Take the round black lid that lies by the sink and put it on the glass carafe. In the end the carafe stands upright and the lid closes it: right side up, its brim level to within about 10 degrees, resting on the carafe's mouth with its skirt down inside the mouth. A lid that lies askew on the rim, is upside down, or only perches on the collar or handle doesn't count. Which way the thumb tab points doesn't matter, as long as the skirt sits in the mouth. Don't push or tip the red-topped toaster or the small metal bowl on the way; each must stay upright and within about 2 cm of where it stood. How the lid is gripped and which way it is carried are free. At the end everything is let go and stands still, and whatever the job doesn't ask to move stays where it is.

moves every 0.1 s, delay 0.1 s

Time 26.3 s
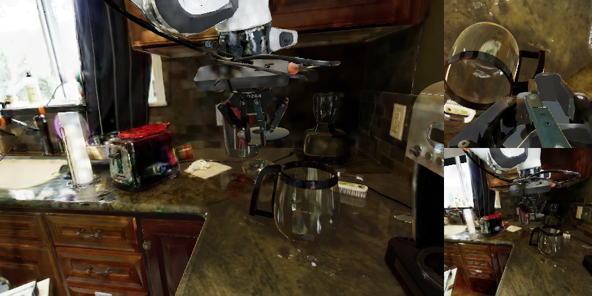C516 R517534369511595528406501534027e404446300

R561516477498499502490
R553528480498499502490
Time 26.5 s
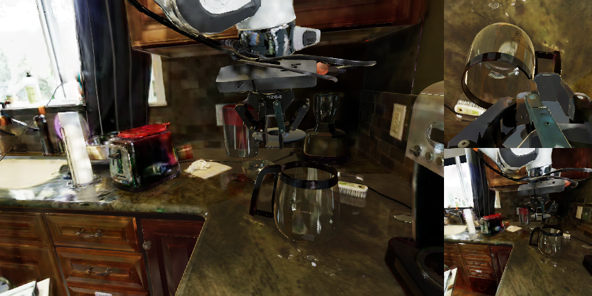C516 R526535366511595528406501534027e409447304

R546539482497499502490
R531543487497499502490
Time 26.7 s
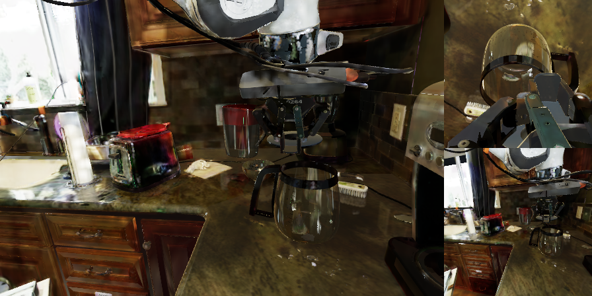C516 R533538363511595528406501534027e414448309

R521542492
R514533495
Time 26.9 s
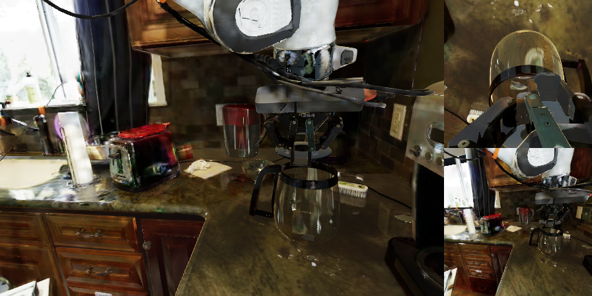C516 R537544361509596527406500534027e419450313

R509523496
R507516496
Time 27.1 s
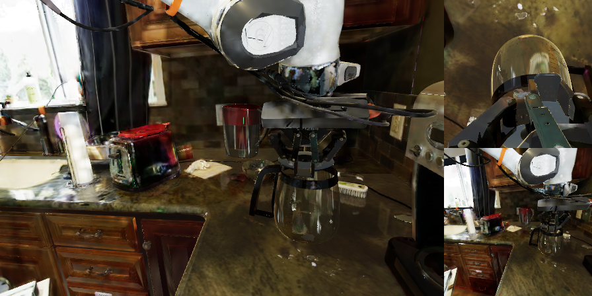C516 R538550361509596526406500533027e421451315

R505513496
R504510495
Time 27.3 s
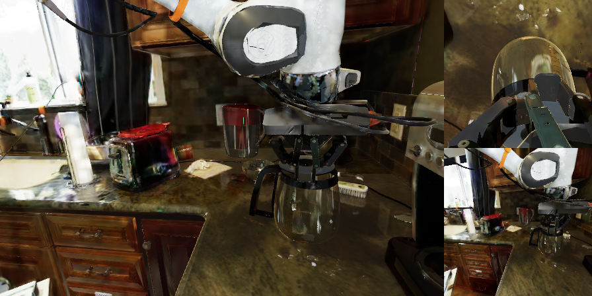C516 R539552361509596526406500533027e422451316

R503508495
R503506495
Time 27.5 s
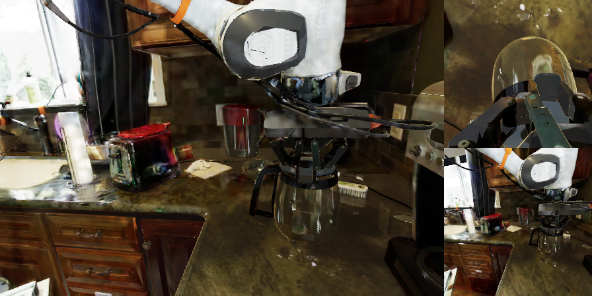C516 R539553361509596526406500533027e423452317

R502504495
R502504495
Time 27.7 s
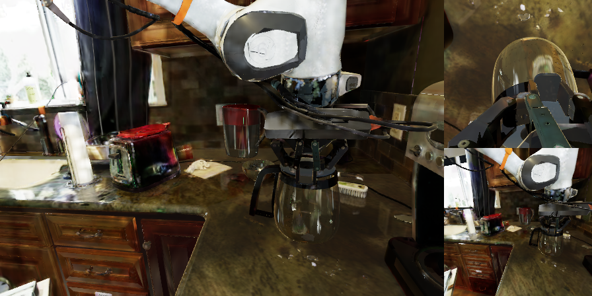C516 R539553361509596526406500533027e423452317

R502504496
R501503498
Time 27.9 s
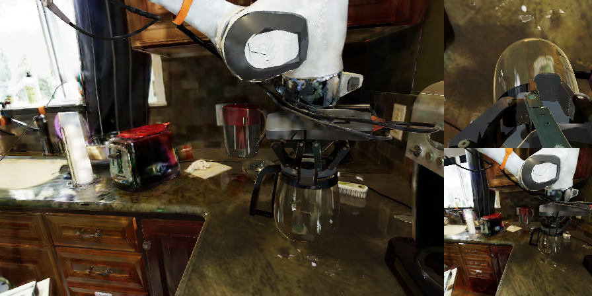C516 R540553361509596526406500533027e423452317

R500502500
hold
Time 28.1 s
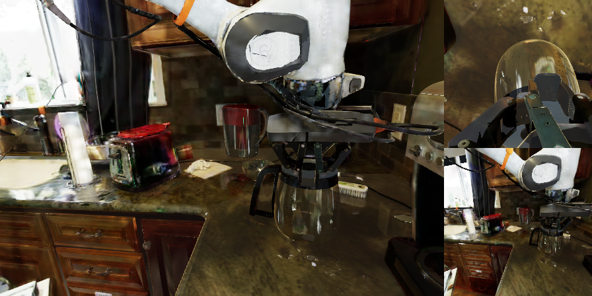C516 R540554360509596526406500533027e424452317

hold
hold
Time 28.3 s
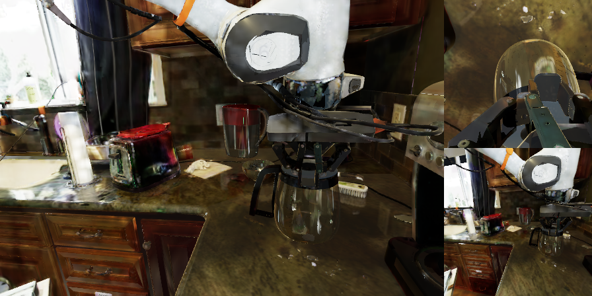C516 R540554360509596526406500533027e424452317

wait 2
R499500499500500500528
R499500499500500500528
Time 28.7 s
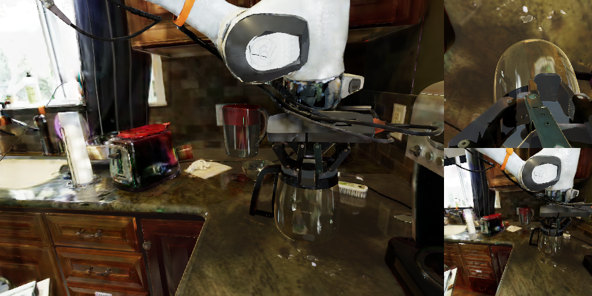C516 R540554360509596526406500533027e424452317

R499499499500500500528
R499499499500500500520
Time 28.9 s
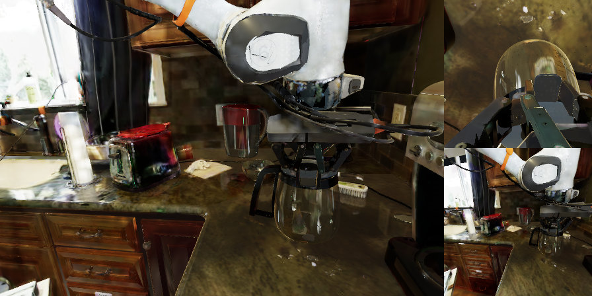C516 R540554360509596526406500533039e424452317

R498490498500500500511
R498482496
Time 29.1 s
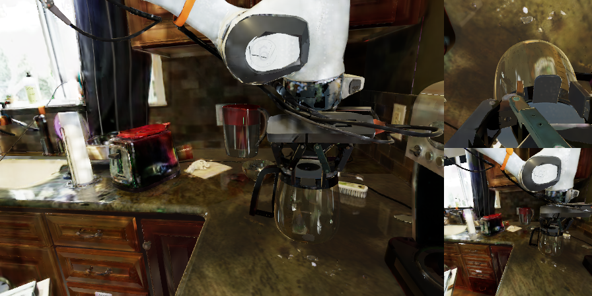C516 R540554360509596526406500533055e424452317

R496466491
R494451487
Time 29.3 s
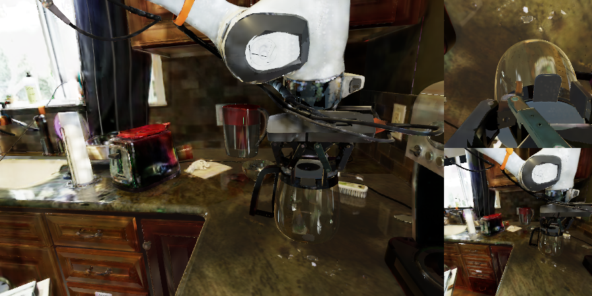C516 R540553360510596526406501533055e423452316

R491443483
R489439481
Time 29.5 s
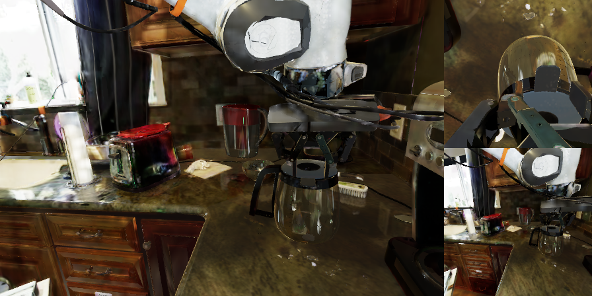C516 R540545359511596527405502532055e421450314

R489449483498501503500
R490461485498502503500
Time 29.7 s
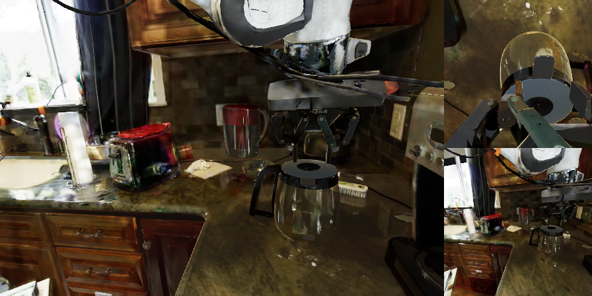C516 R540539357511595528405502532055e419449311

R492477489497502503500
R494489491496502503500
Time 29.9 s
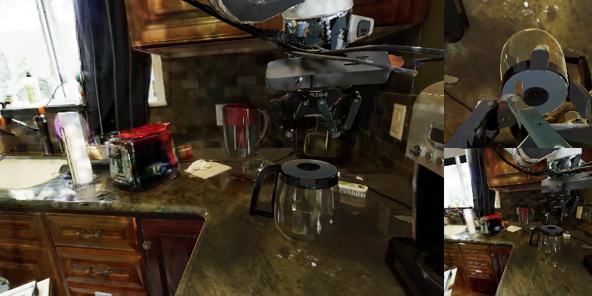C516 R539533356511595529405501532055e417448309

R494496493496502503500
R495498493496502503500
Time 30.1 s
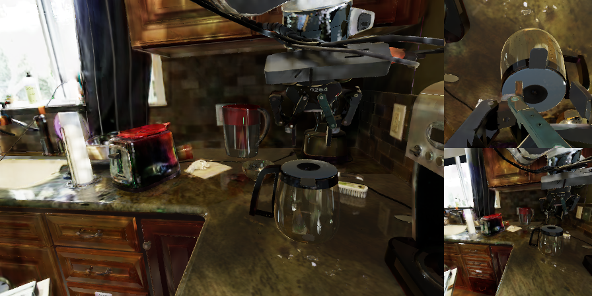C516 R539532356511595529405501532055e416448309

R495497493496502503500
R495497493496502503500
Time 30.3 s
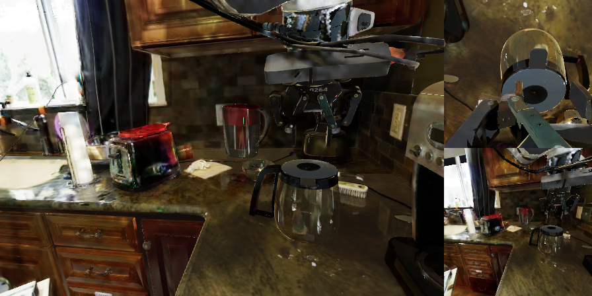C516 R538532355511595529405501532055e416448309

R497497495497501502500
R498496497
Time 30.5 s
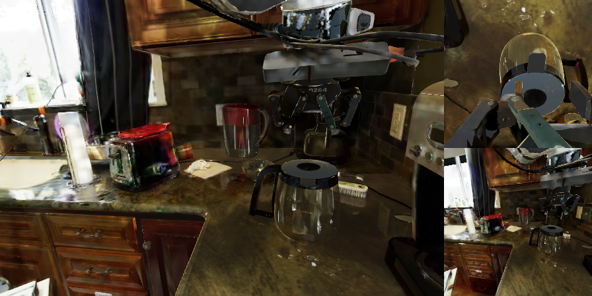C516 R538532354510596527406500533055e416448309

R499497499
hold
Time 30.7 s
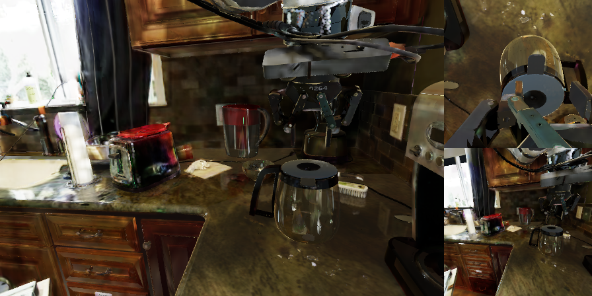C516 R538531354509596526406500534055e416448309

hold
hold
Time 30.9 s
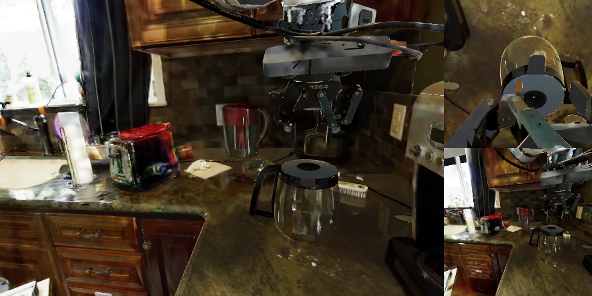C516 R538531354509596525406500534055e416448309

hold
hold
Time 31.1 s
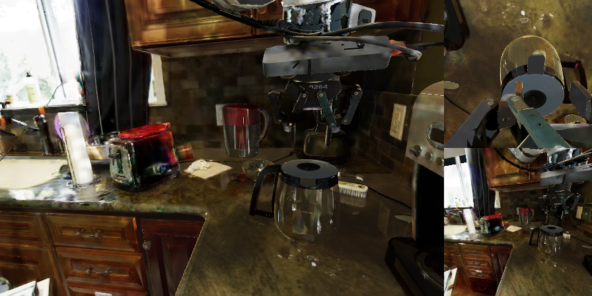C516 R537531354509596525406500534055e416448309

hold
hold
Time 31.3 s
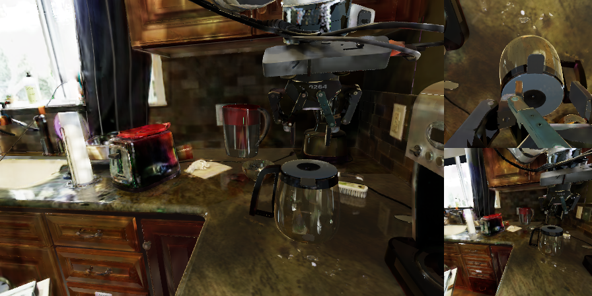C516 R537531354509596525406500533055e416448309

hold
hold
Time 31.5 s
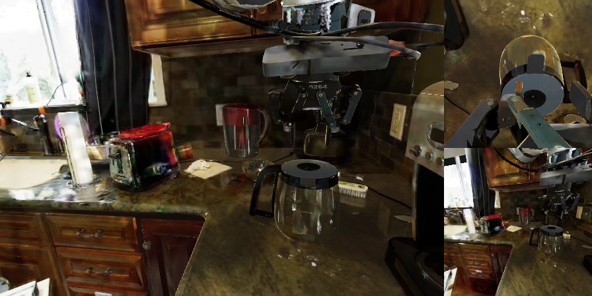C516 R537531354509596525406500533055e416448309

hold
hold
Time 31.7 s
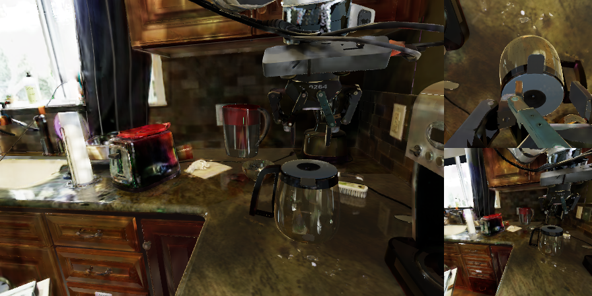C516 R537531354509596525406500533055e416448309

hold
hold
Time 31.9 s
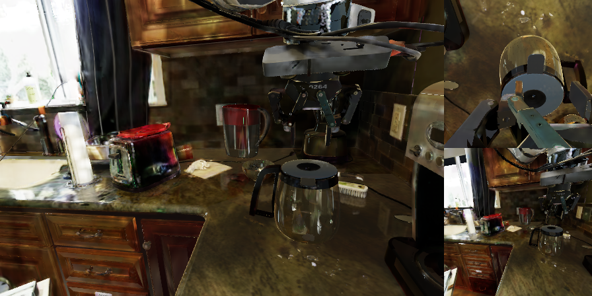C516 R537531354509596525406500533055e416448309

hold
hold
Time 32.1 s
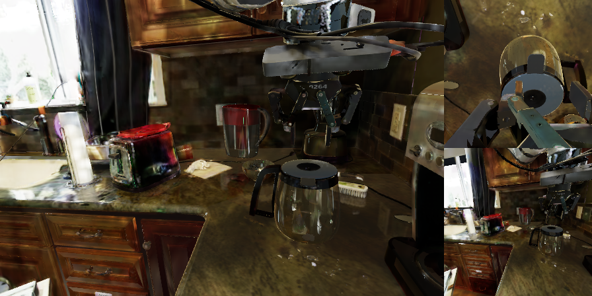C516 R537531354509596525406500533055e416448309

hold
hold
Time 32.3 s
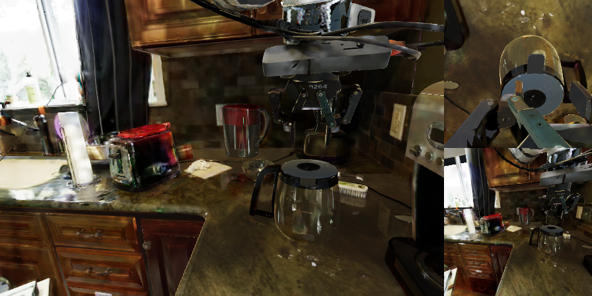C516 R537531354509596525406500533055e416448309

done
